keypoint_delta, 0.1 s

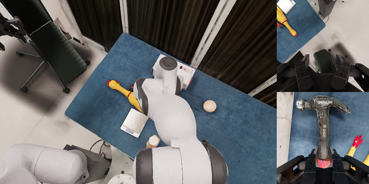R 116 1054 374, 0 100 -1, -24 -1 -97, 22. L -403 582 373, 0 100 0, -94 0 -33, 58. Camera 1092, 0 94 34, 100 0 0

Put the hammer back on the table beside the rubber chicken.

R501500501495500480505501523 L500500500504500501496500498
